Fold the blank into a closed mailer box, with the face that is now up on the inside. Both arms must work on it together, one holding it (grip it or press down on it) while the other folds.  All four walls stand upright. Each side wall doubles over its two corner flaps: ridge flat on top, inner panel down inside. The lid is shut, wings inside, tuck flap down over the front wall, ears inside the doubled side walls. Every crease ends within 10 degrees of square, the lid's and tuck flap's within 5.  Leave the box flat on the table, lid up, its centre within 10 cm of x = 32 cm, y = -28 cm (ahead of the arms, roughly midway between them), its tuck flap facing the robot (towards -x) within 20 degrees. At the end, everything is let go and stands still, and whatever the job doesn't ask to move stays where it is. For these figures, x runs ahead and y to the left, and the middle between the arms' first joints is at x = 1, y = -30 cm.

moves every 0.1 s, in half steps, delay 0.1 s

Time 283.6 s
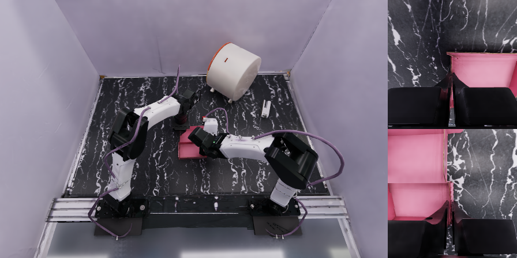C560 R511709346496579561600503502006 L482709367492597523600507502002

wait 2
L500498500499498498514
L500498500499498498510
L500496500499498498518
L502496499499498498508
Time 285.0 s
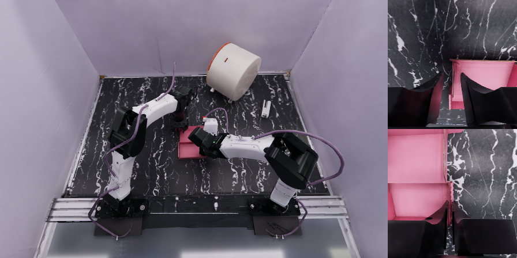C560 R511709346496579561600503502006 L481709371496598521600503506033

L509514539
L505516533
L505514526
L508512523
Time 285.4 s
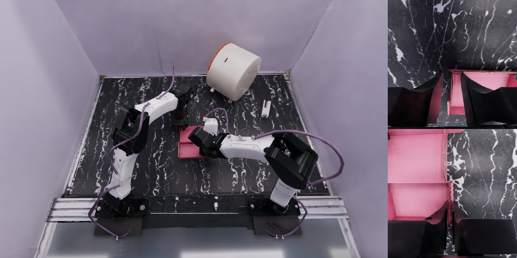C560 R511709346496579561600503502006 L481712374496598520600502507033

L509510521505504497500
L509510521505504497500
L508508519505504497500
L505506518
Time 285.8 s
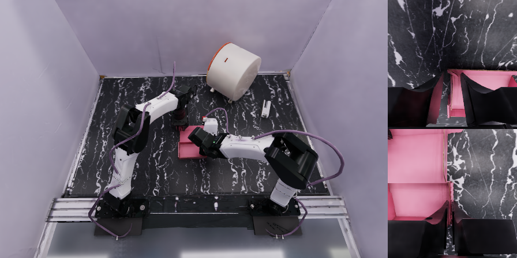C560 R511709346496579561600503502006 L481713375497598521600502506033

L504504517503504498494
L501504516503504498494
L500500514503504498492
L500496514
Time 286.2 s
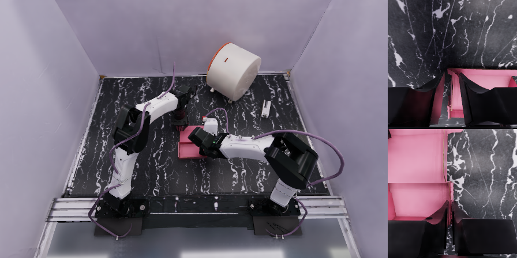C560 R511709346496579561600503502006 L481713375497598521600502506027

L501492512503502498493
L501488512503502498495
L499488510503502498493
L498488511
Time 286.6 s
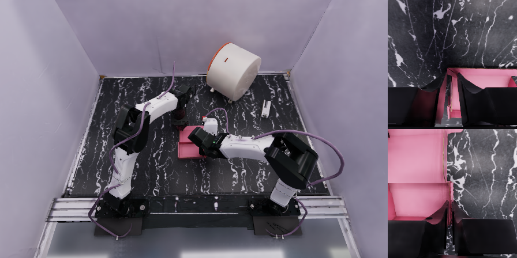C560 R510709346496579561600504502006 L481713375497598521600502506020

L496488512503502498494
L495486511
L495486511
R504500499 L497486509
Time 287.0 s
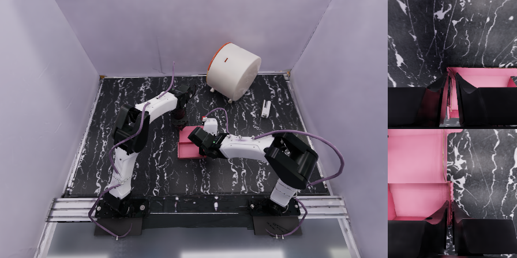C560 R510709346495579561600504502006 L480713376497598521600501507014

L498486508
L500486507
L501486509
L501486509
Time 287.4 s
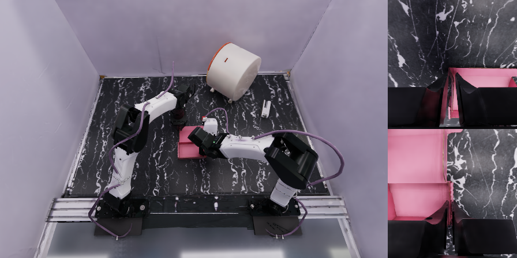C560 R510709346495579561600504502006 L480713376497598521600502506014

L503488508
L503488508
L503490505
L502490503
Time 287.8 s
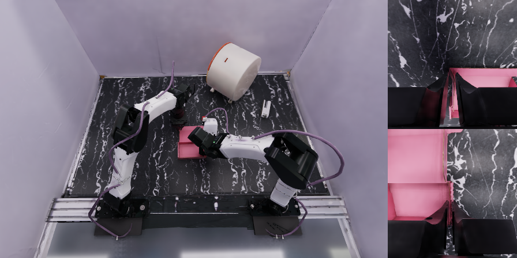C560 R510709346495579561600504502006 L480712377497598521600502505014

L502492503
L501494502
L501496502
hold
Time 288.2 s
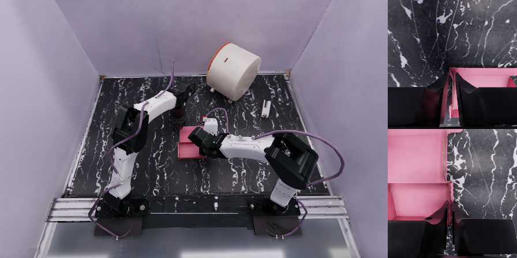C560 R511709346496579561600504502006 L480711377498597522600501505014

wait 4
L499502498
L497502499500500500494
L496502498500500500494
L494502499500500500489
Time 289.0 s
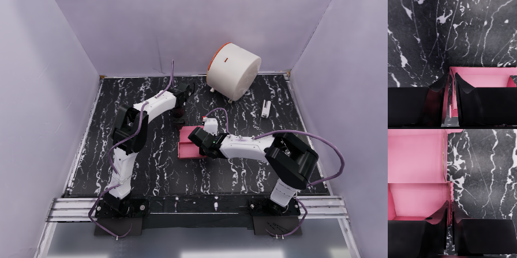C560 R511709346496579561600503502006 L480711377498597522600501505007

L495502496500500500494
L495504496
L497506495
L497508495
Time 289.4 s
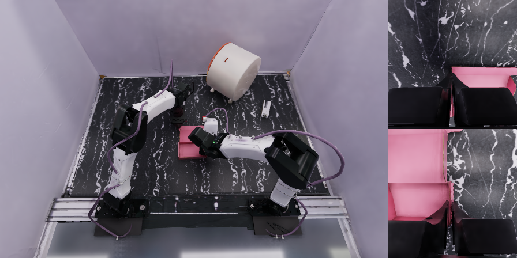C560 R511709346496579561600503502006 L480710377499597523600500506000

L497508495
L497510495
L497508495
L497506495
L498504497
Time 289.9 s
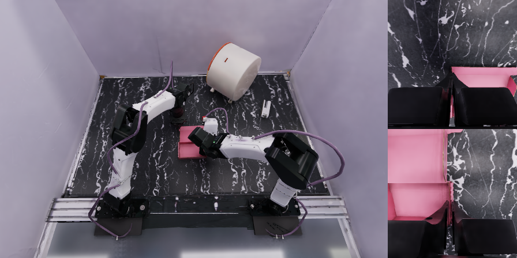C560 R511709346496579561600503502006 L479711377499597523600500505000

L498504497
L498504497
L499504496497502502514
L501502497497502502510
L501502497498502501518
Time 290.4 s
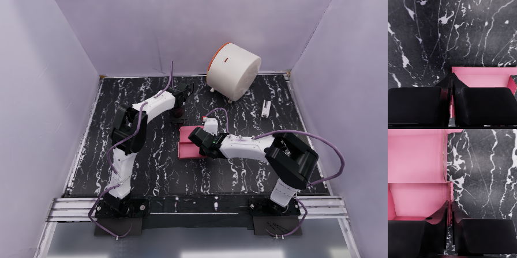C560 R511709346496579561600503502006 L479711377499597523600500505012

L503500498498500501508
L504488499498500501506
L503474501
L503462501
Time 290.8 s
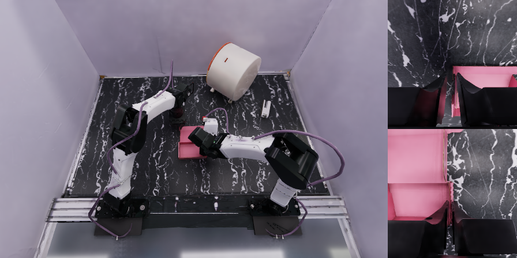C560 R511709346496579561600503502006 L479710376498598521600501505019

L503452505
L497456499501500490500
L488462493500500478500
L481464489499500469493
